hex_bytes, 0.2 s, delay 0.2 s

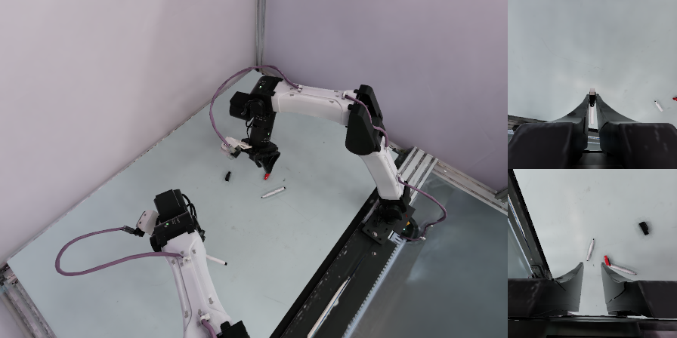R 24 715 425, -18 83 -52, -62 31 71, 38. L -166 733 183, -29 95 14, 34 -3 94, 12. Camera 834, 0 86 51, 100 0 0

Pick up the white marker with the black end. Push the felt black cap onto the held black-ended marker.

76D85E85B79576872095D84B7158B57DD7DC8C5FFF
